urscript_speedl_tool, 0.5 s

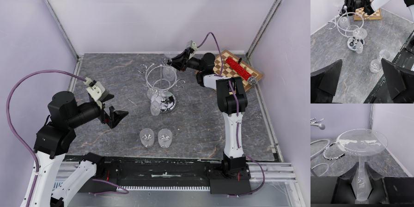R 57 756 686, -96 -16 24, 25 1 97, 15. L -153 598 341, 74 26 62, 64 0 -77, 89. Camera 952, -2 87 50, 100 3 0

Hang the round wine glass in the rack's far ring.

speedl(in_tool([-0.016, -0.067, 0.003, -0.02, -0.02, 0.01]), a=5) # right
rq_move(255) # right
speedl(in_tool([0.000, 0.000, 0.000, 0.00, 0.00, 0.00]), a=5) # left
rq_move(1) # left
